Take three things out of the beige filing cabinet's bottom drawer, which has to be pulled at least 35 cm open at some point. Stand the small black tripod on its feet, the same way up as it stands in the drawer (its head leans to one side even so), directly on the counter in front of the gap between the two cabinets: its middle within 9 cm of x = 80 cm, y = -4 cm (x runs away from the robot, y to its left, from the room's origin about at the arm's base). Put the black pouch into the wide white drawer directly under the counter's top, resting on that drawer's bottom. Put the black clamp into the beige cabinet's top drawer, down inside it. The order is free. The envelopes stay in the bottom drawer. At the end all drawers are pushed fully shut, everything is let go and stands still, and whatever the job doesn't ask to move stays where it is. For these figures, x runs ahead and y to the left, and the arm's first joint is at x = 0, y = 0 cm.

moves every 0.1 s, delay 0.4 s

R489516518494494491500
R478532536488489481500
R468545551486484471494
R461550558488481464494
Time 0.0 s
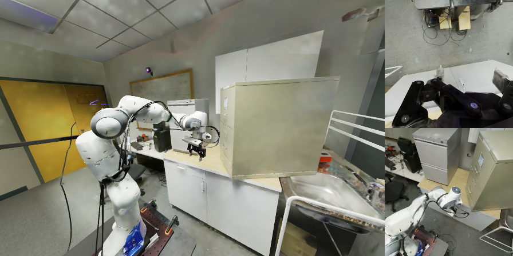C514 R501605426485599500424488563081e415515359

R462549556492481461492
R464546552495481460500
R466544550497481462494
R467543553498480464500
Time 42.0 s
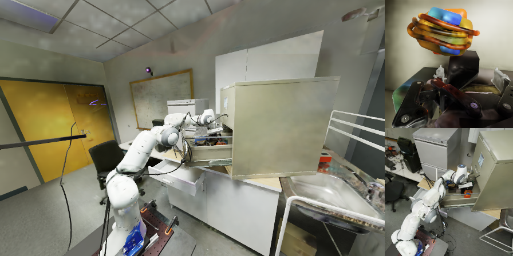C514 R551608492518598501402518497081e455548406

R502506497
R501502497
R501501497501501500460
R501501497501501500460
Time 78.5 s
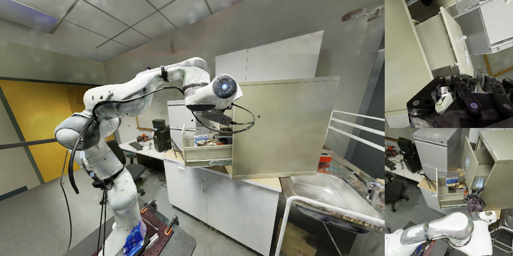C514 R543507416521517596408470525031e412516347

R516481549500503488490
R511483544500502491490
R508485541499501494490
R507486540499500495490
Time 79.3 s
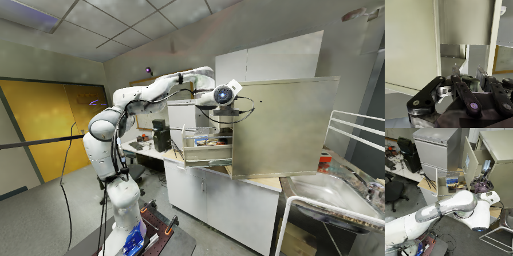C514 R560497440533502594406497533031e423516358

R504487516
R504486511
R503486509
R503487509
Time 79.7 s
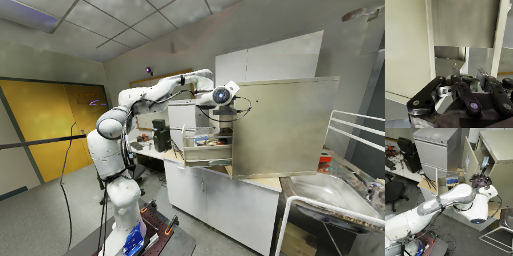C514 R560497449533502594406498533031e425517361

R502489509
R502493507
R500496505
R499498503
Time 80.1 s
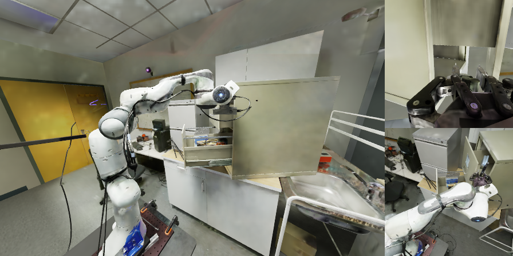C514 R561496450533502594406499533031e426517363

R498499500
R498500498
R498500497
R498501497
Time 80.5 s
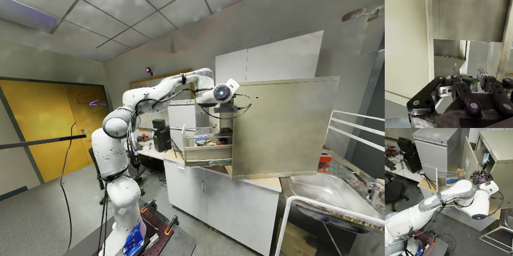C514 R562494452533501594406501533031e427517364

R499501497
R498501498
R498500499
R498500499
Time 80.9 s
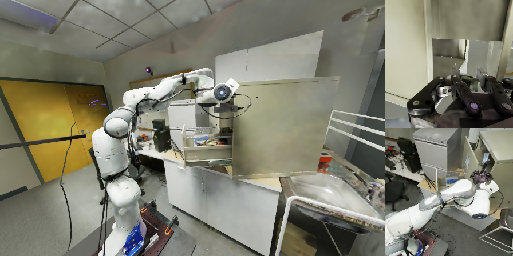C514 R562494453532502595405501532031e428517365

R498500499
R498500499
R491501502
R484501505
R477502507500499500490
R472503508
R465505509499498500490
R454505512499496499490
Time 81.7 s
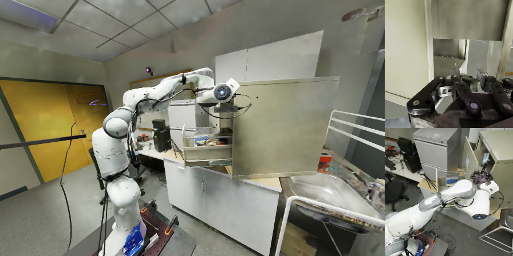C514 R562494453532501595405500532031e427517364

R439505513499494499490
R428505513499493499490
R418505513499492498490
R410505512498491498490
